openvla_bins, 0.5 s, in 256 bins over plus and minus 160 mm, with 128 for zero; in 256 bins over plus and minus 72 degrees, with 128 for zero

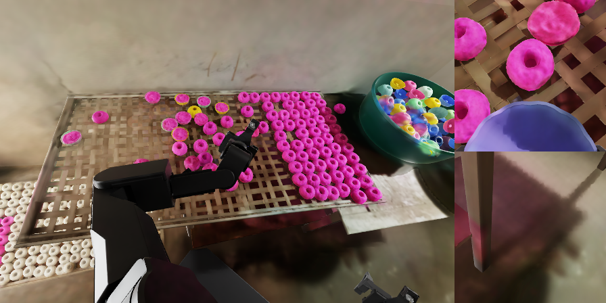R 499 433 637, 54 -22 81, 78 49 -38, 99. L 42 -25 685, 13 -26 96, 86 51 2, 63. Base. Camera 681, 13 -51 -85

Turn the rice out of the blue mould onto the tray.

128 128 128 128 128 128 253 200 145 149 121 141 121 149 128 128 128
